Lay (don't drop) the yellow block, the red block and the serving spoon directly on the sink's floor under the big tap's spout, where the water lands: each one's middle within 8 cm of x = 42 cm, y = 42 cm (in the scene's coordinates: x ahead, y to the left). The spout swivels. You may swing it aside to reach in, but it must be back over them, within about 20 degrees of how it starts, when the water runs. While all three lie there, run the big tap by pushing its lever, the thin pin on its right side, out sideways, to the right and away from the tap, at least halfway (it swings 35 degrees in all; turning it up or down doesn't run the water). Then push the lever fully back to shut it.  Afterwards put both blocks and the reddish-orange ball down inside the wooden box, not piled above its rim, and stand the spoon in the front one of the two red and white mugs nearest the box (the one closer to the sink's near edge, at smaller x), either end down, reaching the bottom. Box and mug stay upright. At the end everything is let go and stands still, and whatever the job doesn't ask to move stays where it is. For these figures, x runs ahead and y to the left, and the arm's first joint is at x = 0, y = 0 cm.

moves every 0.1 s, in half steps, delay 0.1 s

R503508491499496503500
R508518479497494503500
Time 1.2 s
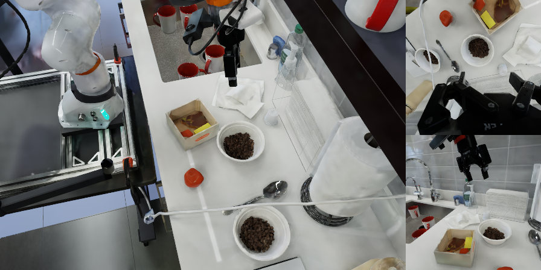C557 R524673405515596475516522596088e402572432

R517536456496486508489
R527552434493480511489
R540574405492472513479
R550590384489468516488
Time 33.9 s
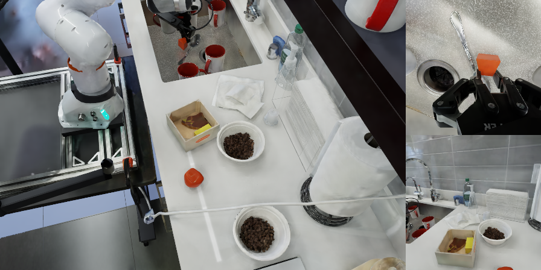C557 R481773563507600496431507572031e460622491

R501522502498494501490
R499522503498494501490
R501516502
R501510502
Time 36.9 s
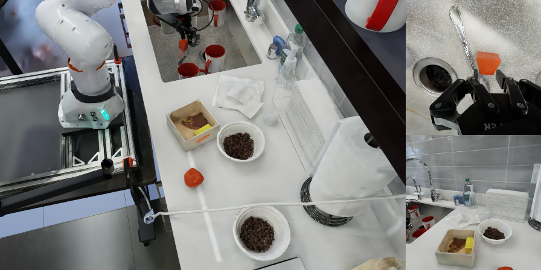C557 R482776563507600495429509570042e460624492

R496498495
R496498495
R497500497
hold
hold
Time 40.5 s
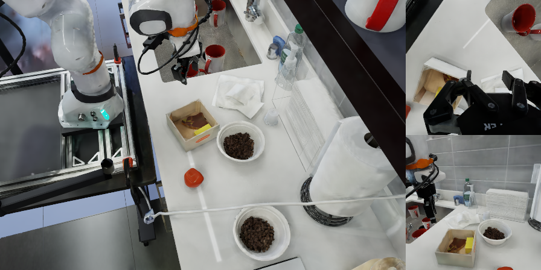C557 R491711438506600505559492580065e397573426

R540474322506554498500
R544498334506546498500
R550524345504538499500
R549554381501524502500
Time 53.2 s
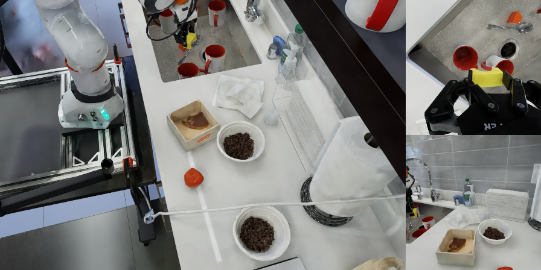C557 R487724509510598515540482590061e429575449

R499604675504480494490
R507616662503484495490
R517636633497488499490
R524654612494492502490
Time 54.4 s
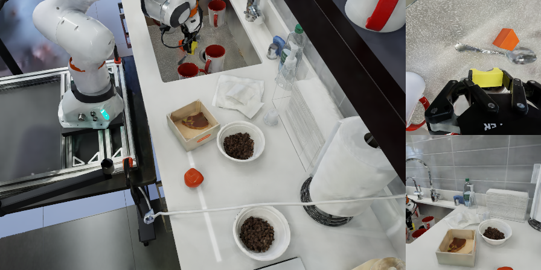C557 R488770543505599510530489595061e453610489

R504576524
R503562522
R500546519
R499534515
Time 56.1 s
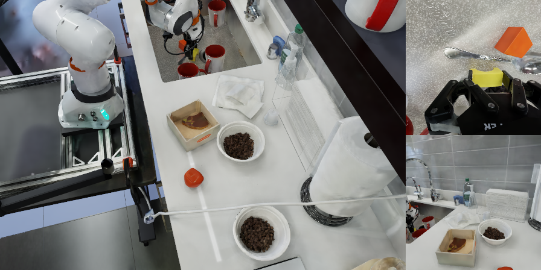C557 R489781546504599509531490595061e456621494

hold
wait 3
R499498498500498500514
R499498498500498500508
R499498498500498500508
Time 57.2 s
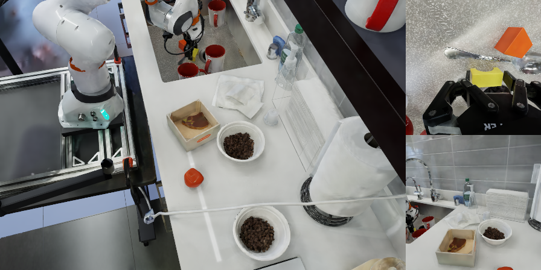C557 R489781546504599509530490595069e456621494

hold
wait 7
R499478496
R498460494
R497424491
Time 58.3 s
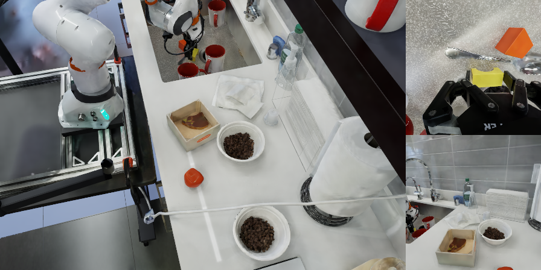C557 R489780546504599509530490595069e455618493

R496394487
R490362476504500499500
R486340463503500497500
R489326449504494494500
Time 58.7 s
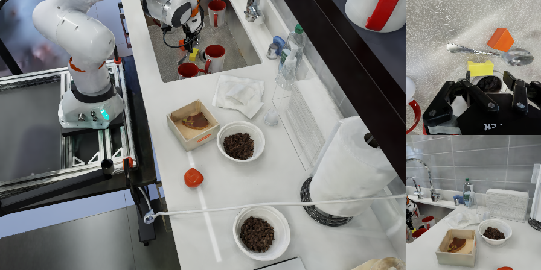C557 R490764546507599513529486595069e451607487

R495318441503486491500
R524322439499466485485
R549328439494448481485
R576340443489434478475
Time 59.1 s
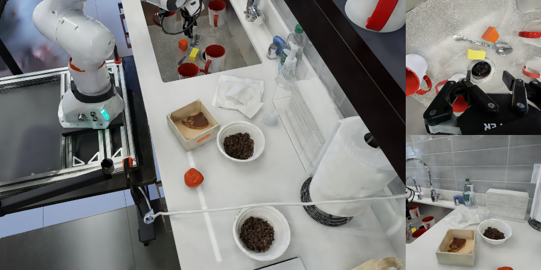C557 R492739541511598516514482597057e444590473

R594352448486426475485
R604366457484424476477
R609378466484424478483
R622400481485434482486
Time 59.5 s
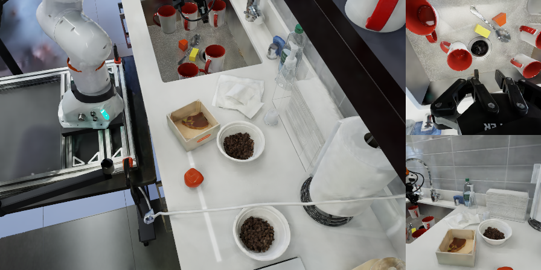C557 R507717534518597516475489596031e440581459

R632420492489446485494
R638454505491464490494
R640482515494480496500
R626504524496490501500
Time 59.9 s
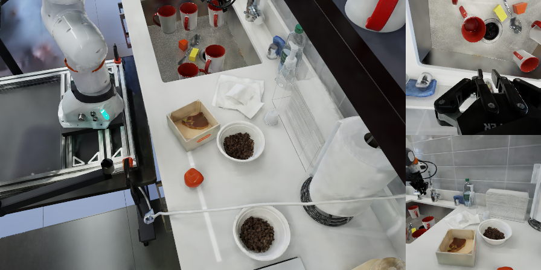C557 R526705531522596516453496588025e442580455

R615518529499494503500
R590522531
R568520528
R544516525
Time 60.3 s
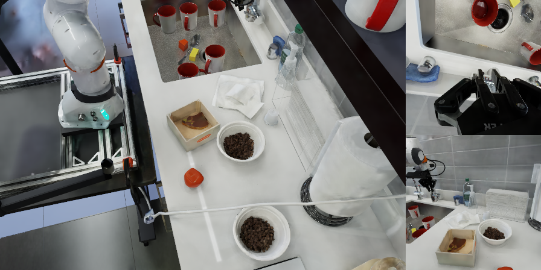C557 R539706532522596516451497587025e449583457

R528512520
R520508516
R515506514
R515506512
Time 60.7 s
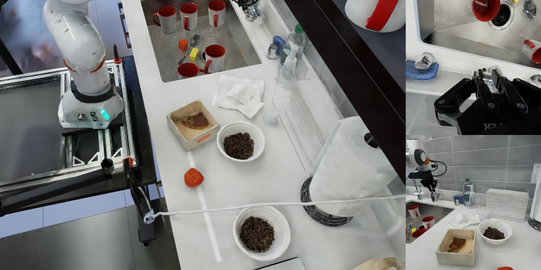C557 R541707534522596516451497587025e451585458

R515506512
R514506510
R511506507
R508504504
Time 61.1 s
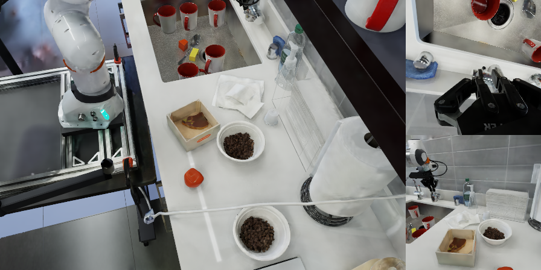C557 R543708535521596516451496587025e452586459

R503502501
hold
hold
R497498499
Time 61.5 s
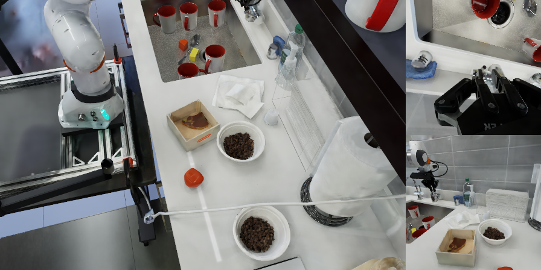C557 R543708535521597516451496587025e454587459

R497498497
R497498497
R497498497
R497498497
R497498497
R497498497
R502514499
R504532501
R509550503
R515566508
R527564504
R536554501
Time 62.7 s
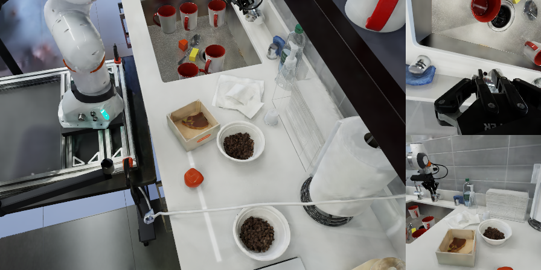C557 R542715535518597515451496587025e456589460

R544538492
R546526485
R546518485503500495500
R545516483
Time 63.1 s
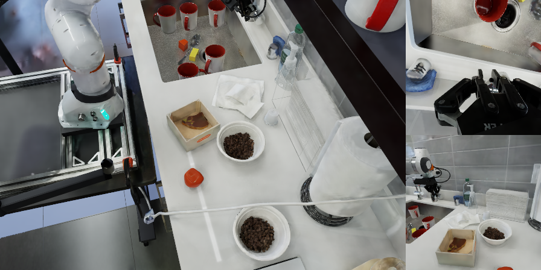C557 R546719532518597515452496587025e459592461

R544516487503500495500
R541516491503500495500
R534512499503500495500
R527510504504500494500
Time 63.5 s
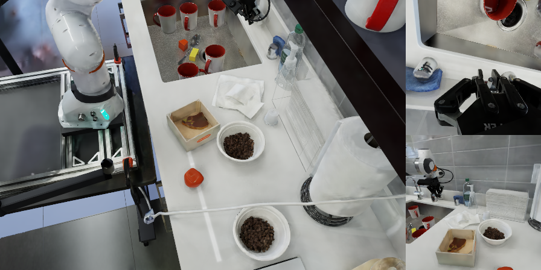C557 R549721529518597514452496587025e461593460

R523508507504500494500
R521506508504500494500
R520506508504500494500
R520506508504500494500
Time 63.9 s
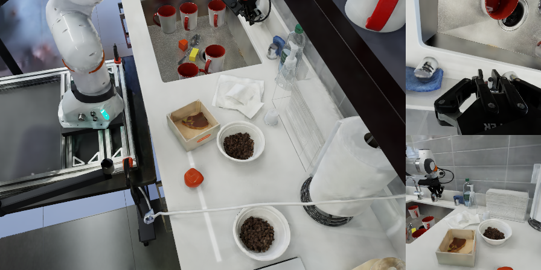C557 R550721529519597515452496587025e461593460

R517506507
R512504504
R509502503
R504500501
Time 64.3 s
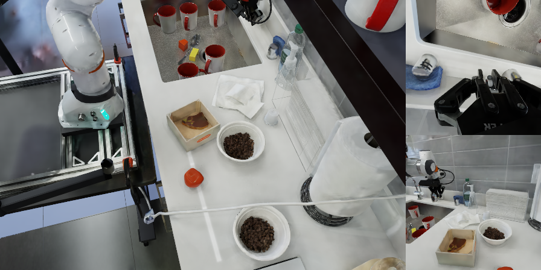C557 R552722530521597516452496587025e462594460

hold
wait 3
R489494512
R480492523
R472490537
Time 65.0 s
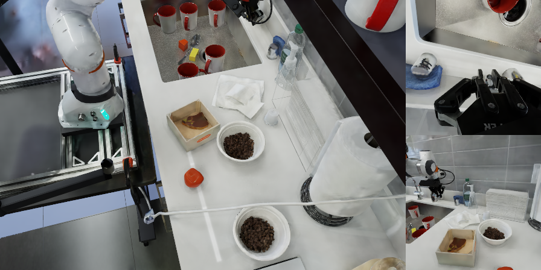C557 R552721530521596517451496587025e462594461

R464490545
R463492548
R464492550
R466494545
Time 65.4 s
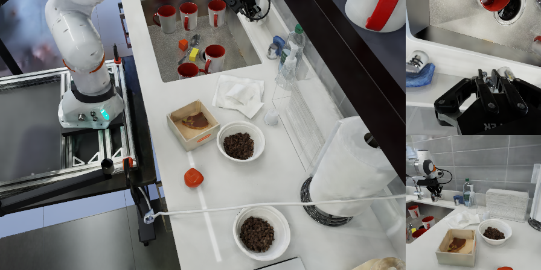C557 R549720536521596518450495587025e461594462

R469496540
R475498532
R477498531
R475498527
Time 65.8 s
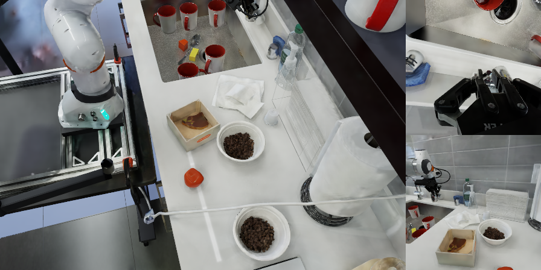C557 R548720538522596517451495587025e461594463

R477498525
R477498514
R480496502
R480496496
R482496489
R480496490
R480496490
R480496490
R480496490
R480496490
R482494489
R484494490
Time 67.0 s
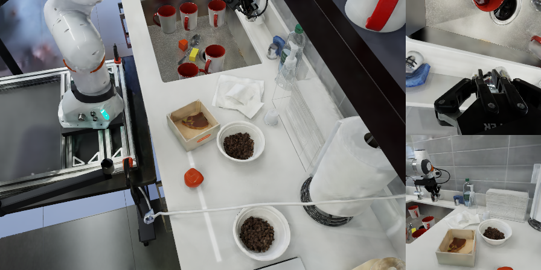C557 R547720537521596517451496587025e460594463

R487494494
R491496497
R496498499
hold
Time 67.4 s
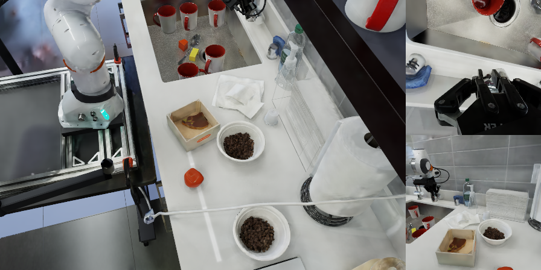C557 R546719537521596517451496587025e459593463

hold
hold
R492488496
R483476493
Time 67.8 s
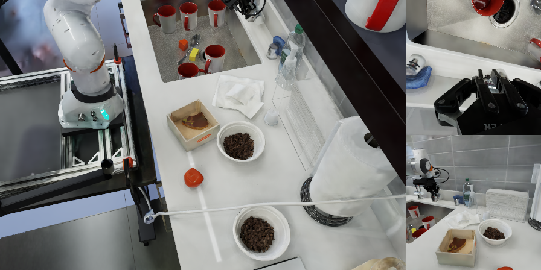C557 R545719536521596516452496587025e458592462

R467460488
R453450484
R418452481497498503506
R390458480495496504506
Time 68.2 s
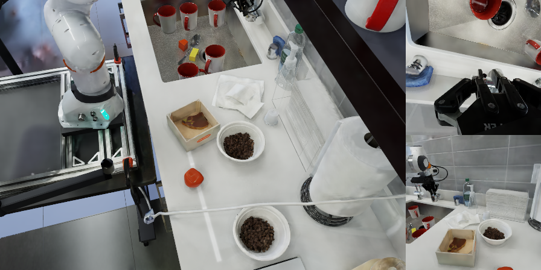C557 R540714535521597516451496587025e454588460

R354480491488492508523
R330500502481488513518
R322520517481486513528
R325534526484486509519
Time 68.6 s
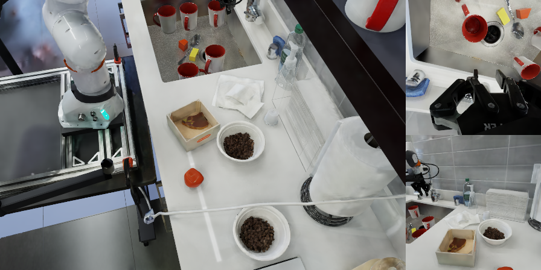C557 R517713536514599509447500585050e445582459

R337552537491486503516
R348564544496486499507
R360576555503486495506
R368586567510486491500
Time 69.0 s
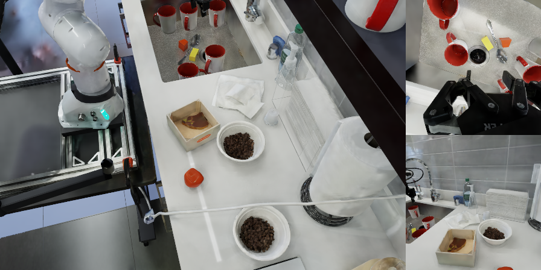C557 R492720542513599504440505580066e439582463

R390606576510486492500
R411624580507488496500
R456640582499492504500
R494650584492494509500
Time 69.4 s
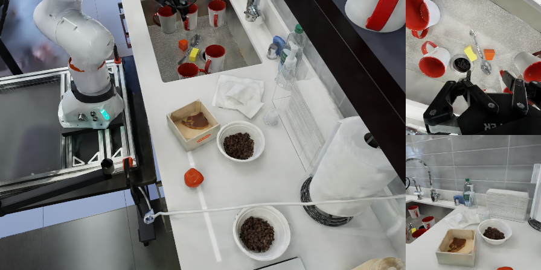C557 R473735550515599505435506576066e440587472

R528656585489496512500
R545660580485496513500
R539652561485496513500
R528640547488496515500
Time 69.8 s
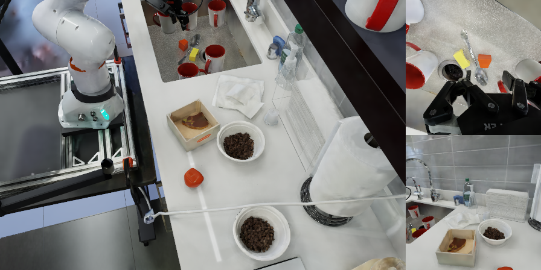C557 R476754557511599498434509575066e447601485

R518610534494498513500
R511582528495498510500
R506550523499498509500
R503530522500498506500
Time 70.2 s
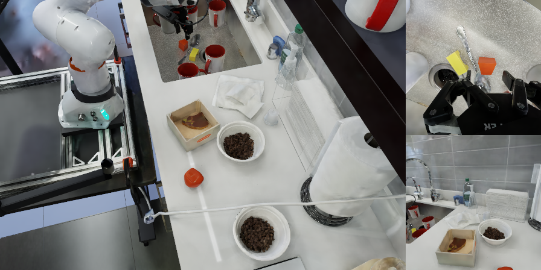C557 R478766559507600494434509574066e452612491

R502518518500498506500
R501516516500498506500
R501516515502498506500
R500516513502498506500
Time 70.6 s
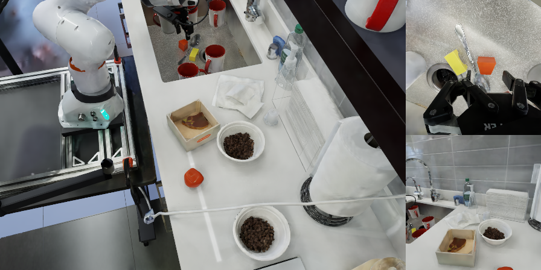C557 R478766560507600494434509574067e452614492

R501516510
R503512508
R502508506
hold
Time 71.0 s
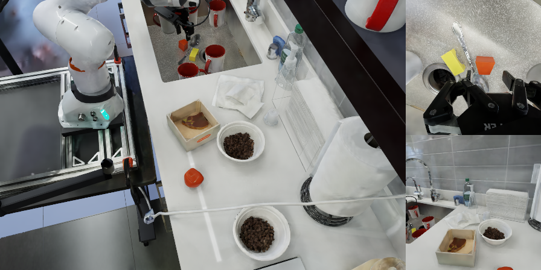C557 R479769561505600495433507574067e453615492

hold
hold
R499496498
R499496498
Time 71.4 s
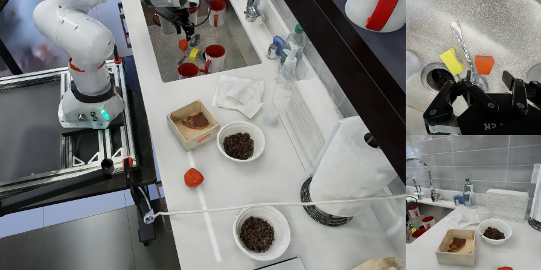C557 R479769562505600495433507574067e454616493

R499496498
R499496498
R499496498
R499496498
R499496498
R501514496
R503530495500502500500
R503546495
R505560496
R507558502
R511552507
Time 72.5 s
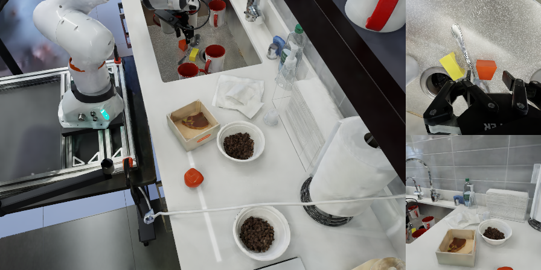C557 R478774559503600493433507574067e454619493

R510538511
R511524513
R511516513503500495500
R510512511503500495500
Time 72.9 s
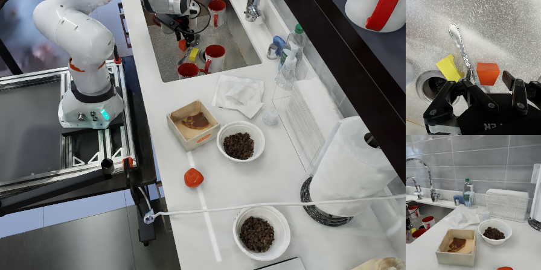C557 R478777559503600493433507574067e455622494

R508512510
R507514508
R505512509
R504510505
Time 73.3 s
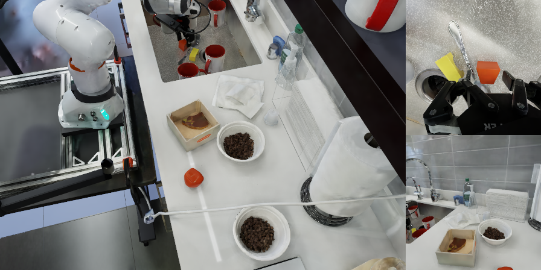C557 R479778560504600494433507574067e455622495

R503506503
hold
hold
hold
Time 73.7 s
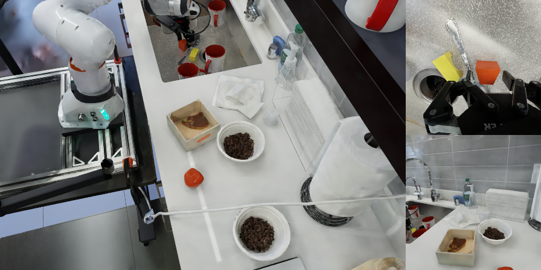C557 R479779561505600494433508574067e454623496

hold
hold
R499498498500500500460
R499498498500500500460
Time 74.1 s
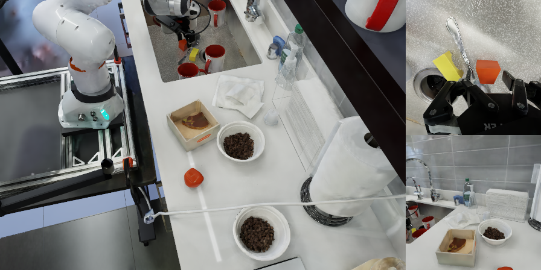C557 R479779561505600494433508574064e454623496

R499498498500500500460
R499498498500500500460
R499498498500500500460
R499498498500500500462
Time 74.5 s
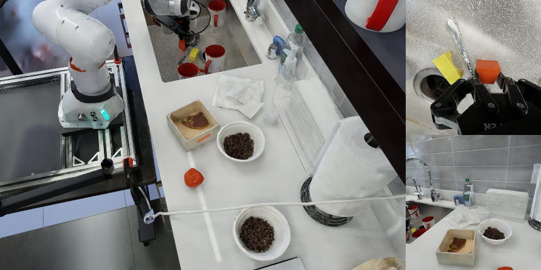C557 R479779561505600494433508574039e454623496

R499498498500500500462
R499498498500500500462
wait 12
R497478499
R498460501
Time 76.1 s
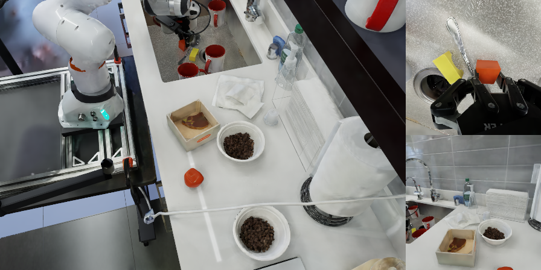C557 R479778561505600494433508574039e454622495

R494422502
R492392503500502500490
R480360498501502497490
R467340490503502495490
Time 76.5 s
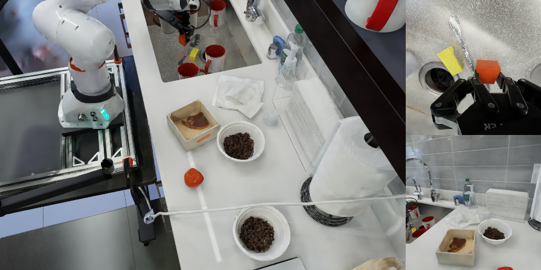C557 R480767563508600497434507574039e451614492

R457326472503504491490
R451320455504506486490
R464338411502518487490
R479358374501528491490
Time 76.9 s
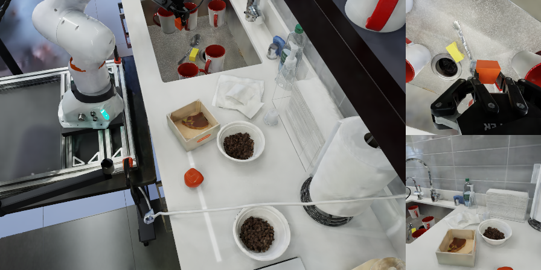C557 R475743562513599503437506577039e444597482

R503392339499540496490
R521418320499548503490
R527436314501552508490
R530444317503554509490
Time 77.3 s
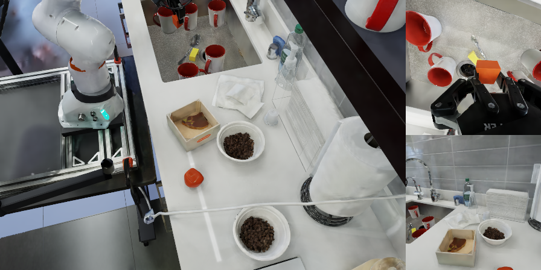C557 R478730538514599499455508589039e435582466

R530446324506554511490
R528444331506554511490
R527444333507552508490
R529444332507550508490
